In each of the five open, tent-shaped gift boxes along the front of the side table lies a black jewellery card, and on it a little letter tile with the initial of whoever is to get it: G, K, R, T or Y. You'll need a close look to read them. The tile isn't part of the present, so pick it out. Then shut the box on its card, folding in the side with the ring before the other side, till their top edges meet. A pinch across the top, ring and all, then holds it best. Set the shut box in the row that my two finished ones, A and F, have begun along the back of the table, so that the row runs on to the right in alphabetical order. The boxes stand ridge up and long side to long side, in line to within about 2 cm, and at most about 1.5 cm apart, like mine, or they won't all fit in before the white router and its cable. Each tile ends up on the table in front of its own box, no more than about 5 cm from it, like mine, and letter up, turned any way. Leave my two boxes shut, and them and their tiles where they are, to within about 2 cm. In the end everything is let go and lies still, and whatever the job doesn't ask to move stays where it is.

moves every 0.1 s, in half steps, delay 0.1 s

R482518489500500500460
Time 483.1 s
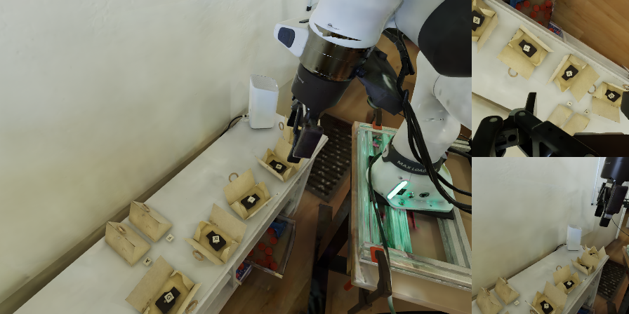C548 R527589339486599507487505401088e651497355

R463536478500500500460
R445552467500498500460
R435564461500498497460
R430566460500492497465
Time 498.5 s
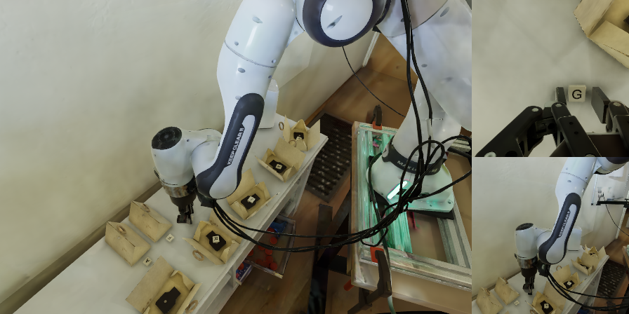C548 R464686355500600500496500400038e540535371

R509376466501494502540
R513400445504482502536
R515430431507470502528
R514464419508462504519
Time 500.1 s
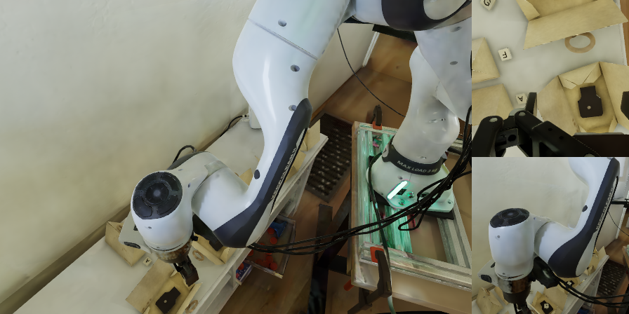C548 R465662309489599511562515423088e549523350

R477512422510462507500
R478512434508466507500
R478514454506476505500
R478514464504480505500
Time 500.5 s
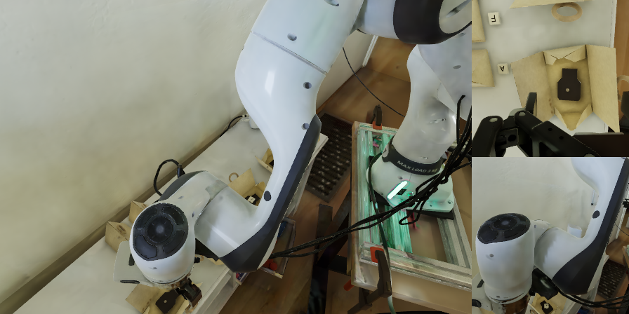C548 R465661298485598512575520436088e549524345

R479514468504484505500
R479514468504484505500
R481514469504486505500
R483514468504486505500
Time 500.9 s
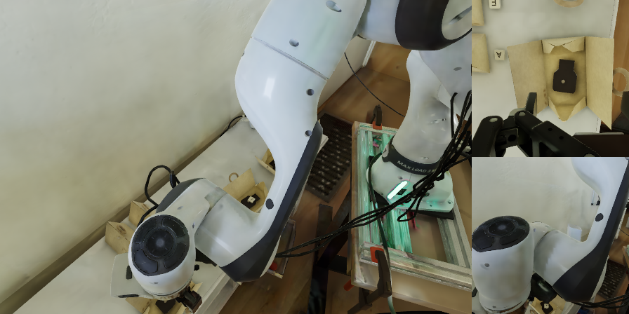C548 R464661295483598512579521442088e548525344

R483514468504486505500
R484514469504486505500
R484514472504488505500
R484516479502492503500
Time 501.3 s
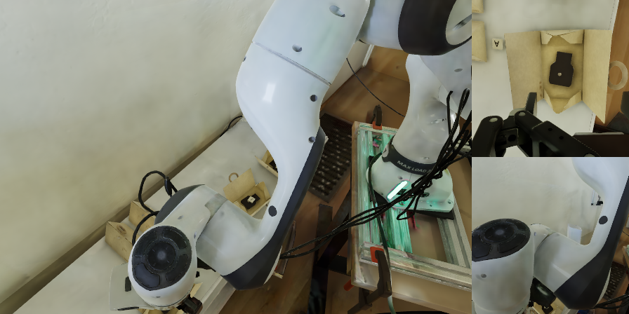C548 R464661292482597513582522447088e548526342

R484516485501494504500
R483516488
R484516489
R484514489
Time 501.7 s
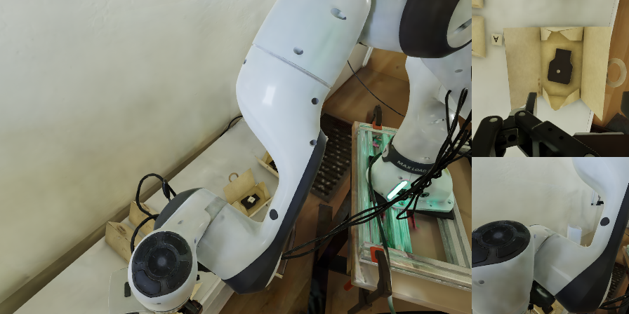C548 R463661291481597513583523449088e548527341

R484514489
R487514490
R490512490
R494506492
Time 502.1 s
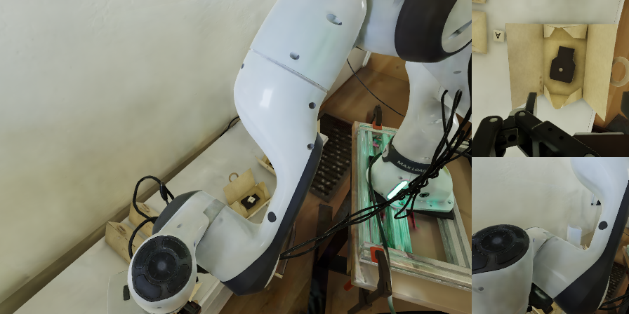C548 R462662290480597513584524451088e547528341

R496502495
hold
hold
R503496500
